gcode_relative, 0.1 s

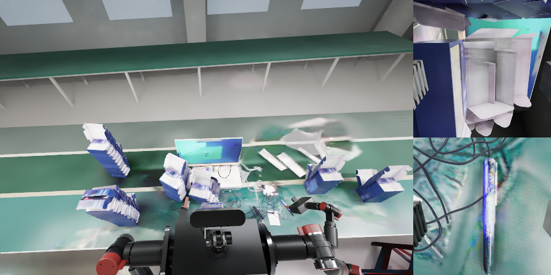R 327 -570 93, 38 20 -90, 46 -89 0, 70. L 342 173 194, 99 -15 0, 0 -1 100, 69. Camera -94 25 1356, 66 0 -75, -3 -100 -3

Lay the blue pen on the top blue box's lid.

T1 G91 G1 X-3.2 Y-3.7 Z-3.6
T2 G91 G1 X0.0 Y0.0 Z0.0 A0.0 B0.0 C0.0 S69.6
